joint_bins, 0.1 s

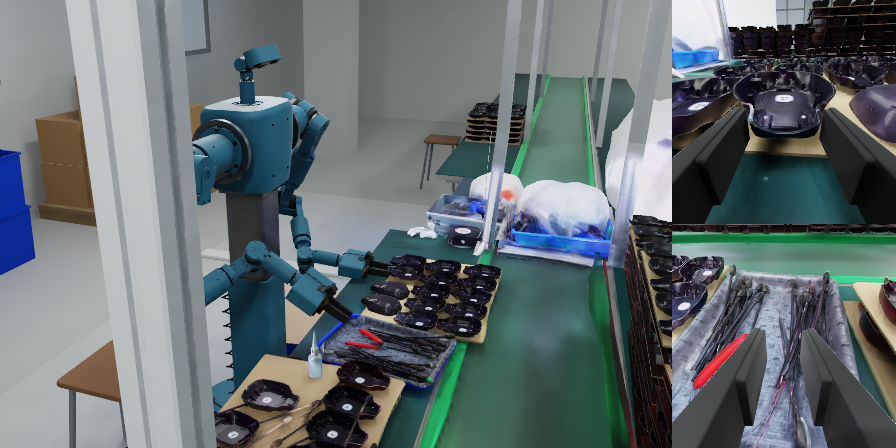R joints 88 -85 29 113 -51 -76 -121, 376 -223 116, 86 1 -51, 1 -100 0, 22. L joints -60 -77 142 -92 115 65 -115, 351 287 27, 99 8 -9, 7 -100 -3, 47. Camera 850 -1618 913, -32 88 -34, 94 34 0

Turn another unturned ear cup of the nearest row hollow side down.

128 128 128 128 128 128 128 77 131 129 128 118 127 125 155 11
